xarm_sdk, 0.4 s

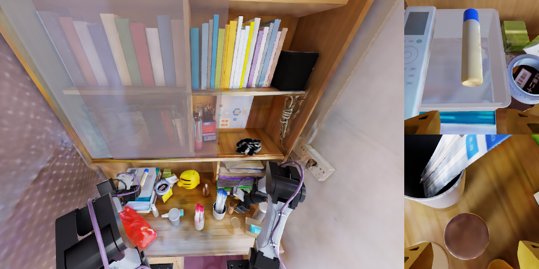R 306 -222 113, 25 54 -80, 93 -36 4, 55. L 330 351 253, 81 -1 -59, 1 -100 3, 41. Camera -95 13 896, 82 -5 -57, -4 -100 2
right.set_servo_cartesian([306.2, -221.8, 113.0, 176.9, -36.7, 70.5])
right.set_gripper_position(507)
left.set_servo_cartesian([329.6, 351.2, 253.1, 177.3, -53.8, 2.7])
left.set_gripper_position(379)

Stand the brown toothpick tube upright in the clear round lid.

right.set_servo_cartesian([306.5, -208.0, 81.2, 180.0, -37.0, 67.8])
right.set_gripper_position(516)
left.set_servo_cartesian([329.5, 350.9, 253.0, 177.2, -53.7, 2.8])
left.set_gripper_position(380)
